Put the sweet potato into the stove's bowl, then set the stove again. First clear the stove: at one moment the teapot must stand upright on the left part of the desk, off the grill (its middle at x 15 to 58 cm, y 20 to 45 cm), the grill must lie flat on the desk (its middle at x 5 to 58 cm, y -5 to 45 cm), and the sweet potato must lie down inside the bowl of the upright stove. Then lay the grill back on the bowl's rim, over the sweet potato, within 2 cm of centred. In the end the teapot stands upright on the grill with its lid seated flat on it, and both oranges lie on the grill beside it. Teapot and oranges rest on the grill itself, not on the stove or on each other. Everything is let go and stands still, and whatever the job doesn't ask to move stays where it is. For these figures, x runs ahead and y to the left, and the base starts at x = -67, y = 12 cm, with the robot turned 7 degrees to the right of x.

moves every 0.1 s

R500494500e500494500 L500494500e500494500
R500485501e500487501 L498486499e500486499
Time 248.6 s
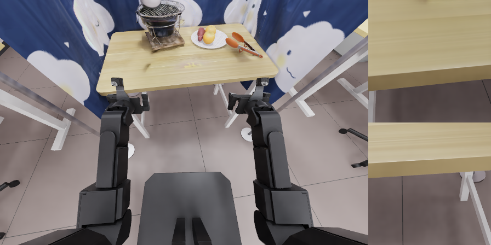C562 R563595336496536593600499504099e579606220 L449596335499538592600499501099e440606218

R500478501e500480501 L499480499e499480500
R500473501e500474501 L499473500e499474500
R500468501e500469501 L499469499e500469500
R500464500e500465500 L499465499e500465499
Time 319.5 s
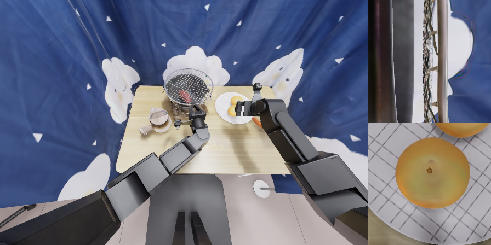C562 R576623335501585553600500499095e609590241 L511614339484499599500400499011e451604252

L495501501500499501522
L496502500499500502513
L496502500
L496502499
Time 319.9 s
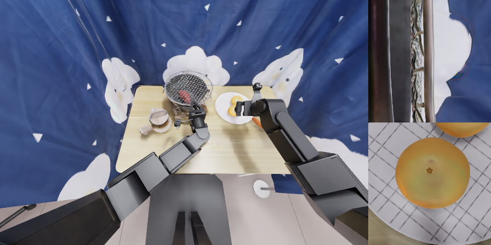C562 R576623335501585553600500499095e609590241 L511613339483499599500400499027e451604252

L496502499
L496502499
L497502499
hold
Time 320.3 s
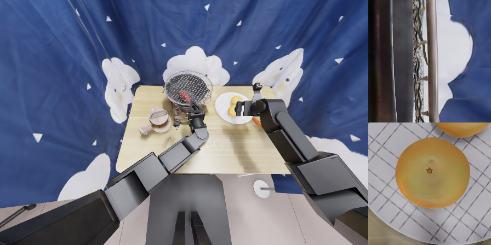C562 R576623335501585553600500499095e609590241 L510614339483499599501400499027e450604252

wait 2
L500500500500499500495
L500499500500500500495
L501499499500500499492
L500499500500500499492
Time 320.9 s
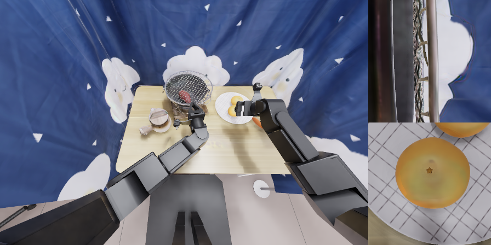C562 R576623335501585553600500499095e609590241 L509614339483499599501400499018e450604252

L501500500500500500492
L501499499500500500493
L501499500500500500494
L501498500500500500495
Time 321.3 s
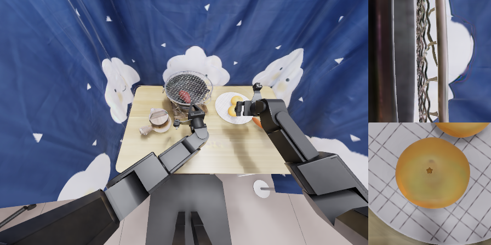C562 R576623335501585553600500499095e609590241 L509614339483499599501400499007e450604252

L501499500500500500495
L501499500500500500495
L500499500500500500495
L496496503500500500506
L493493507
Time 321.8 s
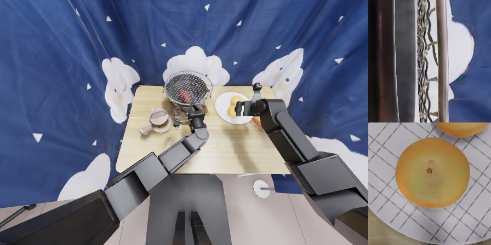C562 R576623335501585553600500499095e609590241 L509614339483499599501400500007e450604252

L493495507
L494497506
L495501505
L496500505501499500518
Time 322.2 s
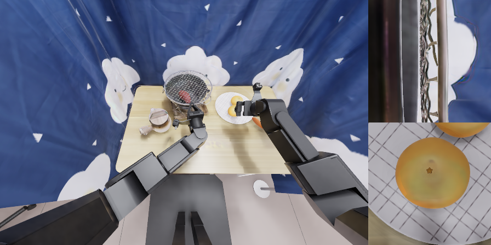C562 R576623335501585553600500499095e609590241 L509615340484500599501400500007e449604252

L497499505501499500518
L498498504500500501511
L498497504
L498495504
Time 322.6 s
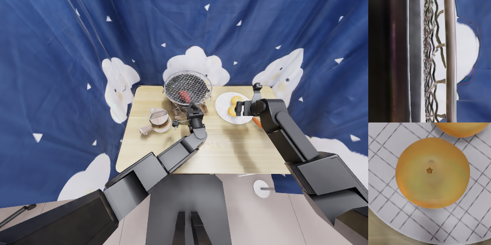C562 R576623335501585553600500499095e609590241 L508616340484500599501400500023e449604252

L498495504
L498495504
L498496503
L498498501
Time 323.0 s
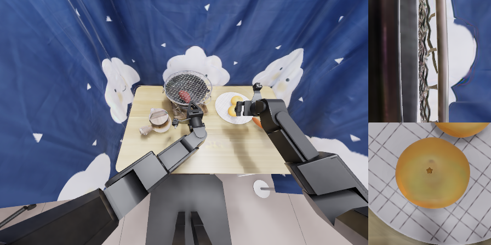C562 R576623335501585553600500499095e609590241 L508615341483500599501400500023e449603253

hold
hold
L500498500
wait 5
L503499485
L505499471
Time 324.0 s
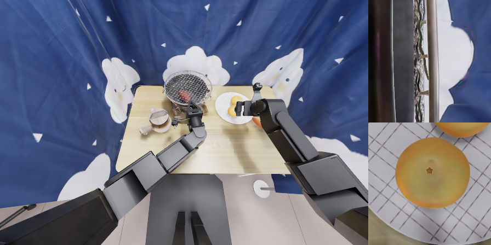C562 R576623335501585553600500499095e609590241 L507614341483499598501400499023e449603253

L506502452
L506508439498502500500
L492508440495503500513
L479504448495504500513
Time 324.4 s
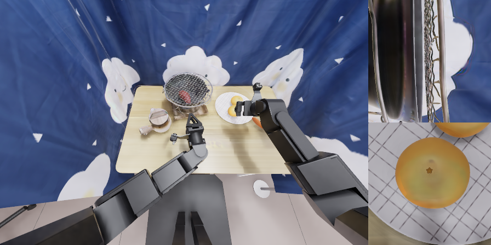C562 R576623336501585553600500499095e609590241 L507615322484501599502400501029e444606240

L467500453496503500518
L467502454494503500513
L467502454493504499517
L466502455493504499512
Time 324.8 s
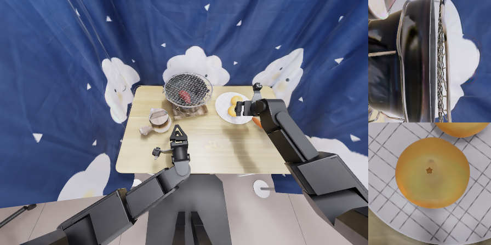C562 R576623336501585553600500499095e609590241 L490616305487508599503400509054e424603226

L462506461492503499515
L460509466490501498510
L455514478488499498508
L452517489487497497500
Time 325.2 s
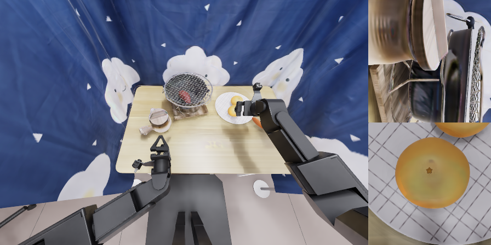C562 R576623336501585553600500499095e609590241 L473622294488525596499403525068e408595217

L452518499488495497500
L453520503487495496500
L463517503490496498500
L471512502493496500500
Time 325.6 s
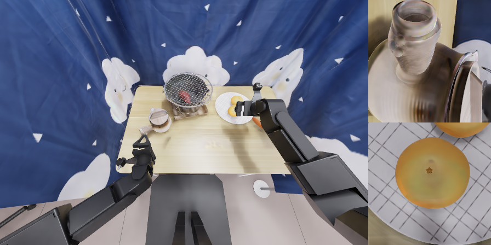C562 R576623336501585553600500499095e609590241 L455629297484540590492408539068e398587216

L487511497495498499500e499497489
L496505496e503500488
L498506492
L503506492
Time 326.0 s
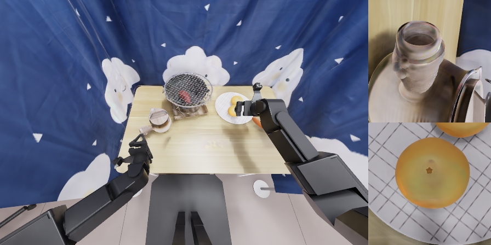C562 R576623336501585553600500499095e609590241 L452629298483541590491409540068e397586214

L503506493
L503506493
L502504495
L501503497
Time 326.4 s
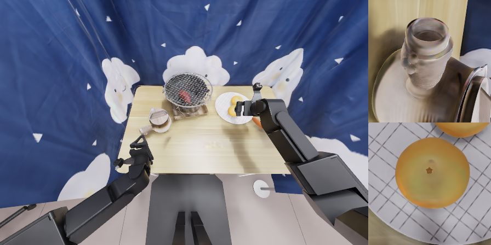C562 R576623336501585553600500499095e609590241 L453630296483542589491409541068e397587213

L500502498
L500501498
hold
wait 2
L498505512
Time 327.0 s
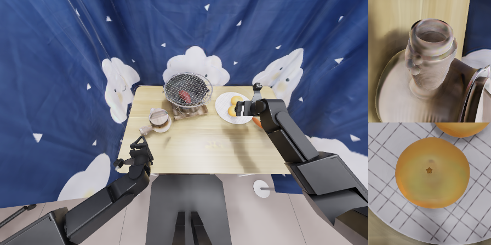C562 R576623336501585553600500499095e609590241 L453631296484543589491410542068e398587214

L496511524
L492514536500498500500
L489509544e519515508
L491506535e521514499
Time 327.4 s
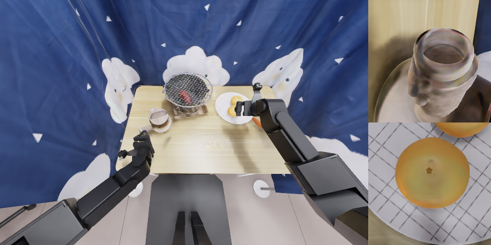C562 R576623336501585553600500499095e609590241 L452637307485544589491410543068e402591217

L491507527501496500500
L493510526
L491507530e516510508
L495503531e522513504
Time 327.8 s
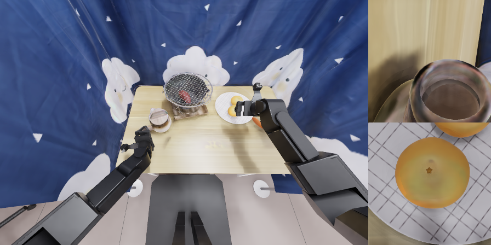C562 R576623336501585553600500499095e609590241 L450642314485544588493410544068e407594218

L495501518501497498500
L494499509
L496494508501499501460
L496493508502499501460
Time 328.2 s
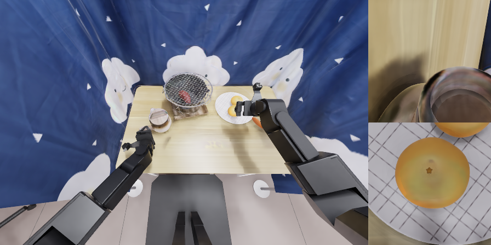C562 R576623336501585553600500499095e609590241 L450644317484545588490411544043e411597217

L497492509502500500460
L497495506501500501467
L497495504501500501469
L497496503501500500469
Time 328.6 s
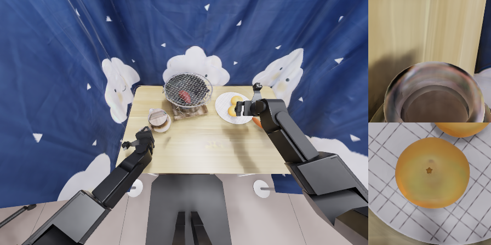C562 R576623336501585553600500499095e609590241 L450643318483544588491410544031e411597218

L497497502501500500469
L498485502
L499473502
L501466502e504500487
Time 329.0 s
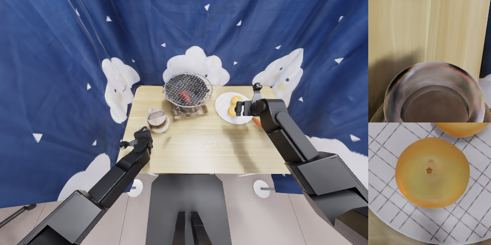C562 R576623336501585553600500499095e609590241 L447641318482547586494412547031e410596218

L504460504504500498490e511504483
L507470501504498495490
L513484498503501495490
L509493496502501497490
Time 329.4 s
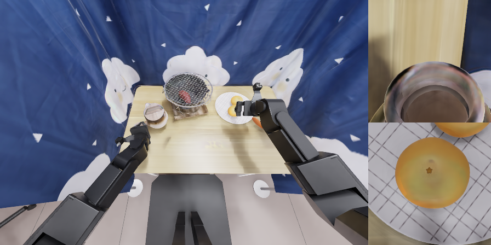C562 R576623336501585553600500499095e609590241 L447633320481545587493411544031e411597215

L508494496
L507494496
L507494497
L507494498
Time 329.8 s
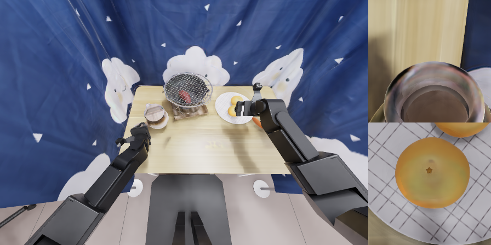C562 R576623336501585553600500499095e609590241 L448633319482545588492411544031e411597214

L505495500
L502496500
L500498500
hold
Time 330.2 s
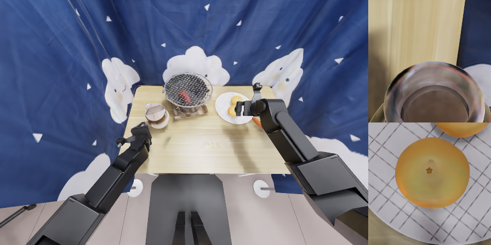C562 R576623336501585553600500499095e609590241 L449632319483544588491410543031e412597214

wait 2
R486498496500497500495
R472496493499494500495
R461494491499492500490
R453492492500490501490
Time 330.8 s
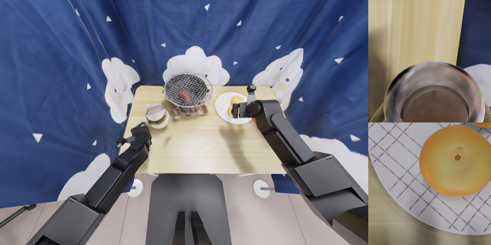C562 R568624332498587550600499506084e608591241 L449632319483544588491410543031e412597214

R454491492500490501491
R470492495501494501500
R469491497501494501490
R465490496501493500490
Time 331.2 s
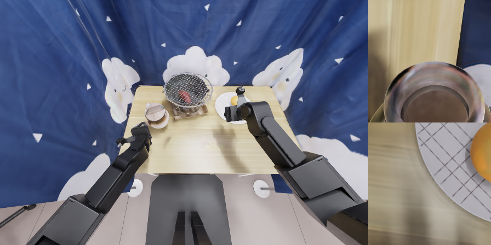C562 R557623329495588548599498514070e604593243 L449632319483544588491410543031e412597214

R455488495501491501493
R466489497501494502500
R469489498501494501490e493499514
R466490495500493500495e492498517
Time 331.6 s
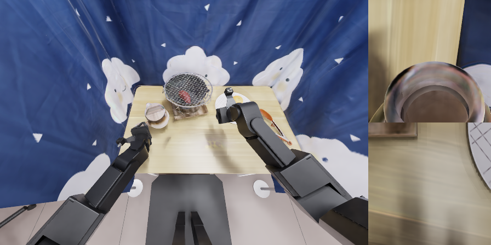C562 R547622326491589545598499521061e600594246 L449632319483544588491410543031e412597214

R458487495501490500493
R469489497502494501500
R467490500502494502490
R464492501500492501490
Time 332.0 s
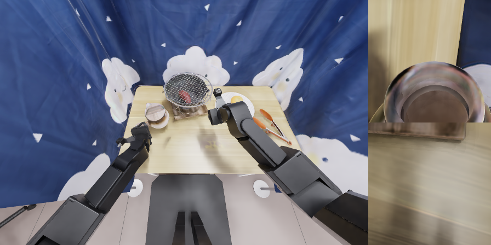C562 R533620324486589544595499531048e596595251 L449632319483544588491410543031e412597214

R462491503500492501494e485498524
R470495512501494500495e488494526
R479501517501494499500
R484503517500496500500
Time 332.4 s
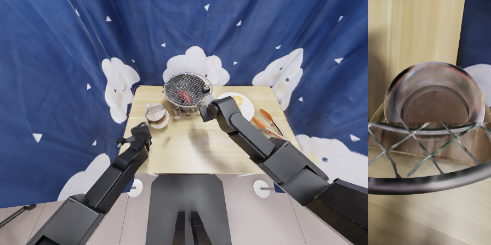C562 R524619328483589543592499539040e591594259 L449632319483544588491410543031e412597214

R486501514
R489499513
R491498509e498492516
R491497508e499491516
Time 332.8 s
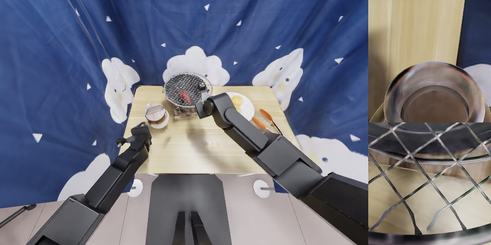C562 R520620331482589542592500539040e589593263 L449632319483544588491410543031e412597214

R495498509
R498499510
R496499508
R494498508
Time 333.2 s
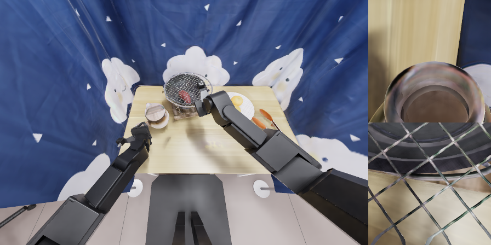C562 R520620334483589543592499539040e588592266 L449632319483544588491410543031e412597214

R492497509e498491514
R492496507e500491514
R497496505
R500498502
